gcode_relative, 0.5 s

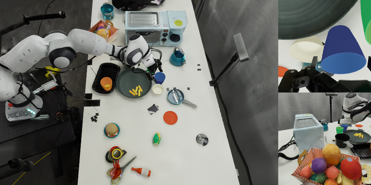R 837 -105 76, 35 -41 -84, 76 65 0, 88. Camera 447 -711 1207, 17 42 -89, 93 -36 1

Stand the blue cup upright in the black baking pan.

G91 G1 X5.2 Y-6.5 Z-7.6 A0.1 B0.2 C0.2 S87.8
